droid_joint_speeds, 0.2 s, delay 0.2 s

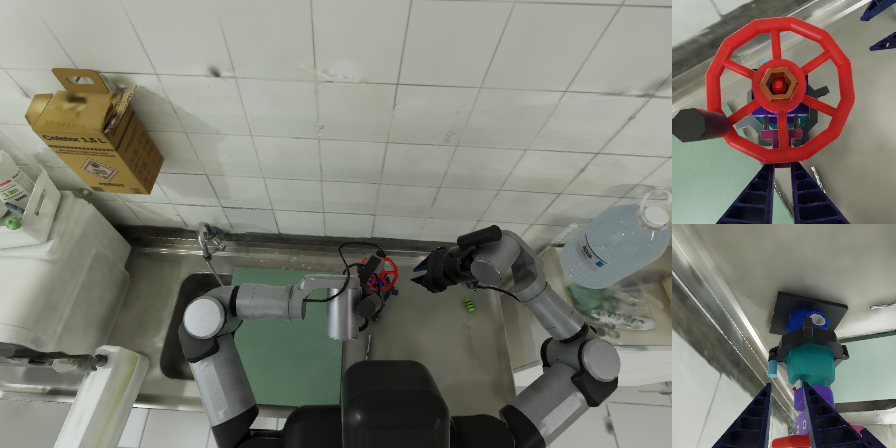R joints -68 -75 35 -102 -103 80 63, 422 -168 200, 18 39 -90, -94 34 -4, 28. L joints -105 50 -65 -116 82 80 28, 373 -28 211, 41 -27 -87, -56 -83 0, 16. Camera 58 50 1170, 48 0 -88, -2 -100 -1

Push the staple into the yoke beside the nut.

[0.00, 0.00, 0.00, 0.00, 0.00, 0.00, 0.00, 0.72, 0.00, 0.00, 0.00, 0.00, 0.00, 0.00, 0.00, 0.71]
